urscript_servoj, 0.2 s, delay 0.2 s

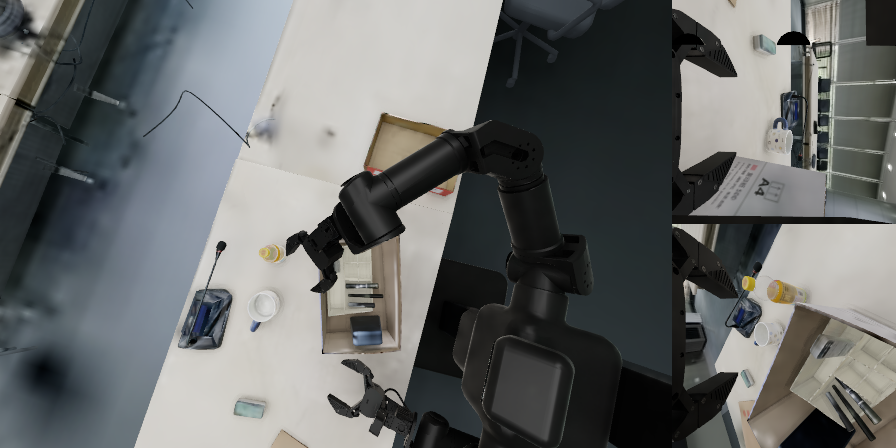R joints -129 -42 119 -93 67 -49 -7, 537 -75 278, 35 53 -77, -77 63 8, 108. L joints 48 12 9 -142 14 16 -4, 370 233 83, 95 -14 -29, -14 -99 2, 108. Camera 455 -139 1056, 2 -12 -99, -97 -25 1
servoj([-2.2499, -0.7350, 2.0730, -1.6229, 1.1709, -0.8618, -0.1190]) # right
rq_move(1) # right
servoj([0.8299, 0.2140, 0.1548, -2.4794, 0.2455, 0.2756, -0.0617]) # left
rq_move(0) # left

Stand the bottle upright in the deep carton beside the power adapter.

servoj([-2.1866, -0.5393, 2.1339, -1.2775, 0.9193, -0.9124, 0.1837]) # right
rq_move(0) # right
